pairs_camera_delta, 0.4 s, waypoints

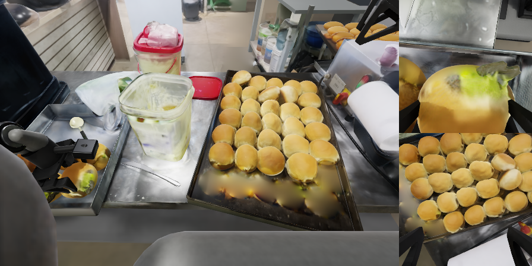R 356 -221 428, -36 48 80, 50 -62 60, 89. L -308 116 505, 26 66 70, 9 71 -70, 72. Base. Camera 500, 0 -70 -71

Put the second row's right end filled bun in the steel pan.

R: position x=+0 y=+0 z=+0 rotation rx=-0.2 ry=+0.3 rz=+0.3 | L: position x=+0 y=+8 z=+7 rotation rx=-0.2 ry=+0.4 rz=+0.0 grip=-3 | base forward=+0 left=+0 turn_left=+0.0
